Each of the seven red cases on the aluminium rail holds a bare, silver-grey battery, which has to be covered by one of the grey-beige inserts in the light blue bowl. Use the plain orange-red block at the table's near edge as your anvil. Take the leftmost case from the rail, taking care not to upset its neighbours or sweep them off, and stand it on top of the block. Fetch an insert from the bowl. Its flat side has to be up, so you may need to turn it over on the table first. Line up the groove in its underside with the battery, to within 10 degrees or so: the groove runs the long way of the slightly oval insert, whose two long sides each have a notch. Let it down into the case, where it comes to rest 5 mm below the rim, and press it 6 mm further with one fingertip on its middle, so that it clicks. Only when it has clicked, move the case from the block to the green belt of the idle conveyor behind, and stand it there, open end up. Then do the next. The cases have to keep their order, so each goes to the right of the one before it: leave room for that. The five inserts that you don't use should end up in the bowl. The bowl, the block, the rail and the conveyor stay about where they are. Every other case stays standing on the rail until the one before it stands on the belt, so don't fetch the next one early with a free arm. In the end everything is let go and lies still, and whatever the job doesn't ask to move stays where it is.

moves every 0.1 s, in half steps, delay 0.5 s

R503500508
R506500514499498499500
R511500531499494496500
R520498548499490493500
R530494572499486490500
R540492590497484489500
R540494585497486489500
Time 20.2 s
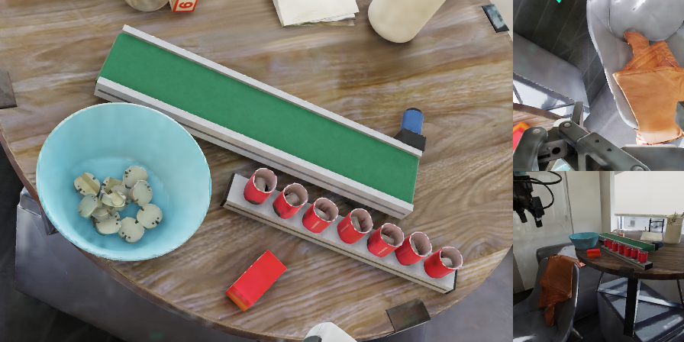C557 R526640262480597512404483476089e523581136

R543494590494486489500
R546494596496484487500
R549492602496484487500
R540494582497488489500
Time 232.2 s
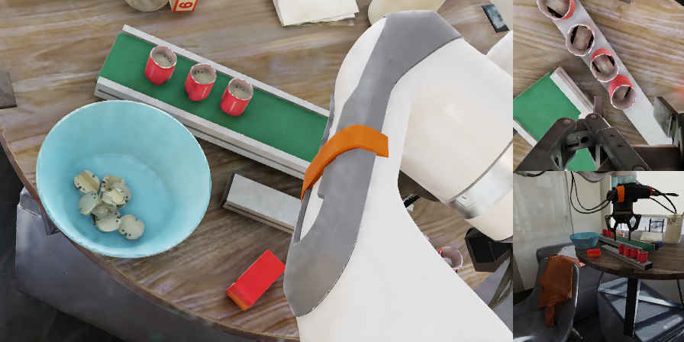C557 R586659328500600500422500438055e526583224

R500520503
R501520504
R501520504
R500520506
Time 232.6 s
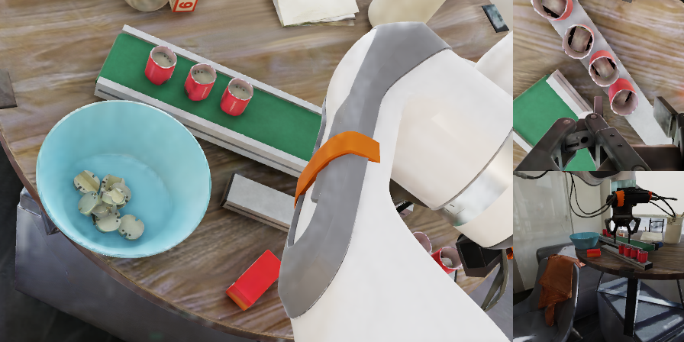C557 R585662327500600500421500438055e525583224

R500518506
R500514506
R500510506
R501508507
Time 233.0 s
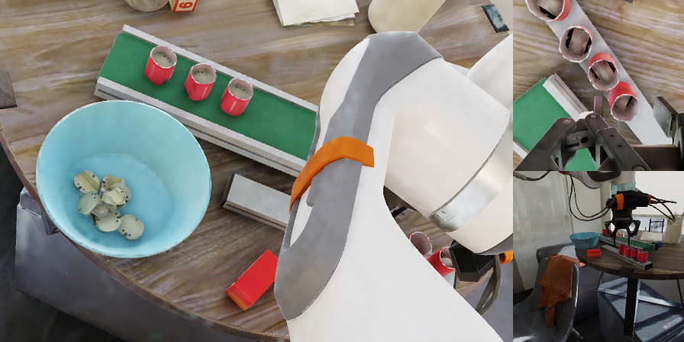C557 R585665327500600500421500438055e525583224

R501506507
R501506507
R501506507
R501506507
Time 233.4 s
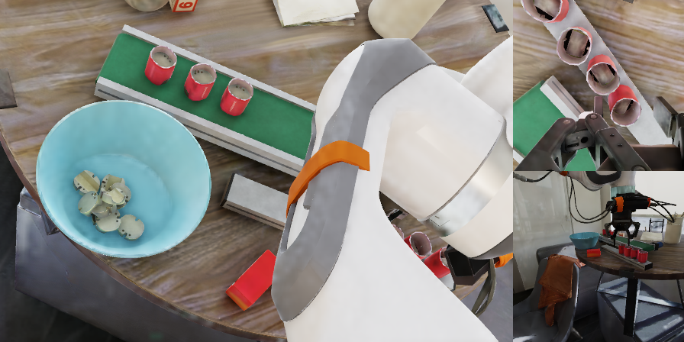C557 R585666327500600500421500438055e525583224

R500504506
R500500506
R500498506
R500496506
R500496506
R499498504
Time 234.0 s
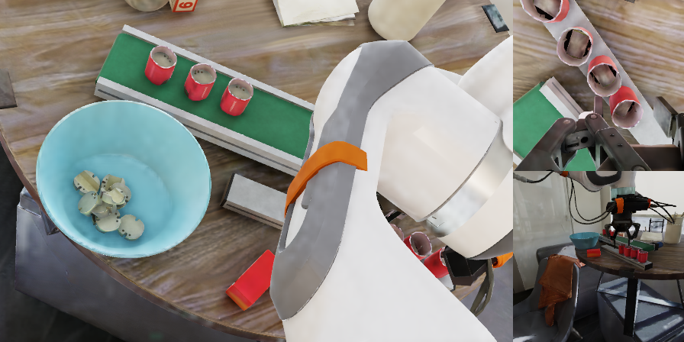C557 R585667327500600499421500438055e525584224

hold
hold
hold
hold
hold
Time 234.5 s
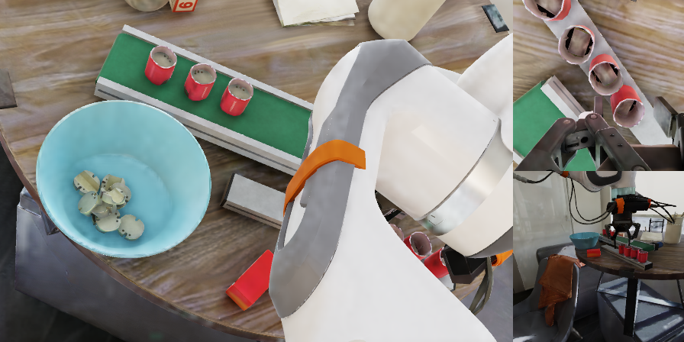C557 R586667328500600500422500438055e525584225

hold
hold
R499498499500500500460
R500498497500500500460
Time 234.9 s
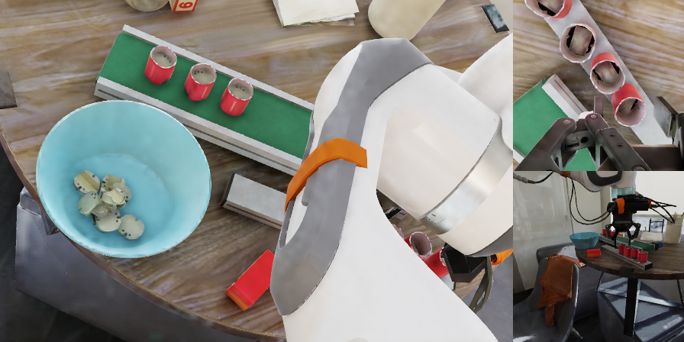C557 R586667328500600500421500438055e525584225

R500500497499500501460
R500500497499500501460
R500500497500500500468
R499500499499500499472
R499500499499500499472
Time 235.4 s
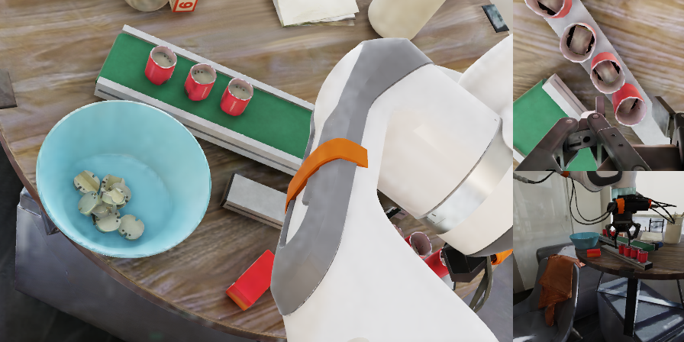C557 R585667328500600500421500438042e525584225

R499500499499500499472
hold
hold
hold
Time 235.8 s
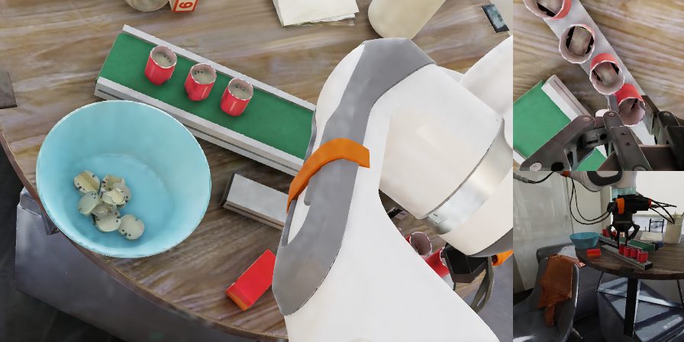C557 R585667328499600500421500438028e526584225

hold
R500492500
R500484500
R501472499
R503462500
R497462494500498497490
R494464489500494497490
R483470477499484499490
R472472469499474499490
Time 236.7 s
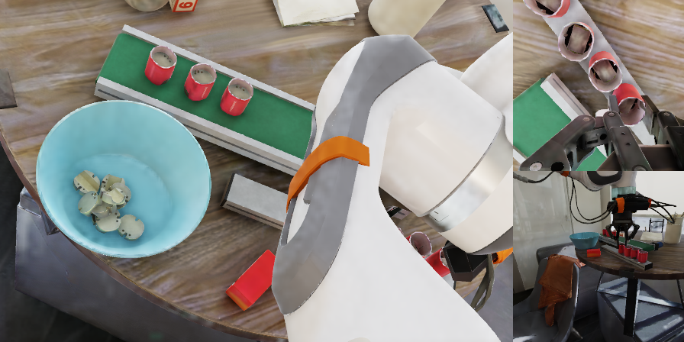C557 R585666328499600500422499438028e525584225

R450476456499464499490
R430480445501458499490
R416486434501456499490
R411490428503454500490
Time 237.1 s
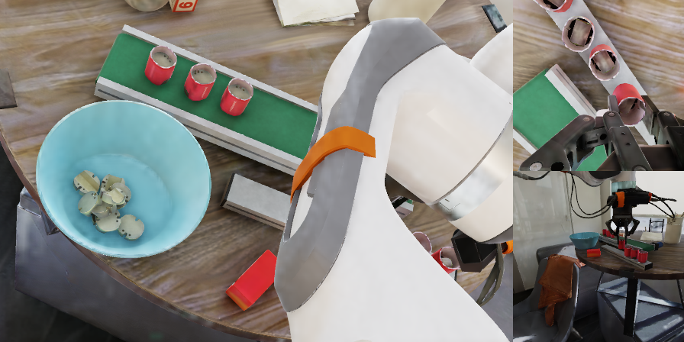C557 R584661328499600500423499436028e525583224

R418496430504458499490
R426504435504462499490
R437510441504468499490
R446514449506472500490
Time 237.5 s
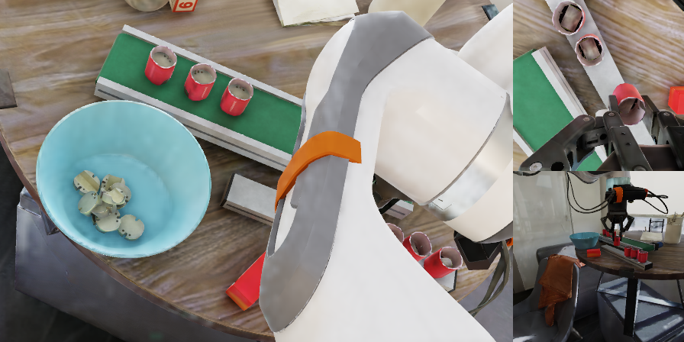C557 R577658325499600498436498423028e523580219

R464512462507480499490
R472512466506484497490
R476514470506486497490
R479512476506490497490
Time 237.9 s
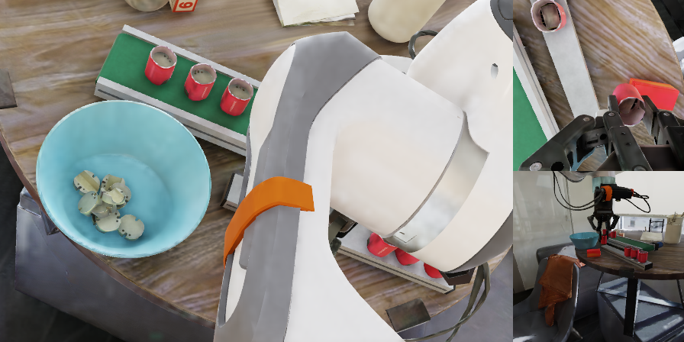C557 R565657317499600497452497412028e521575210

R482516479506492497490
R484516482506494497490
R489516483506494497490
R493518487506496497490
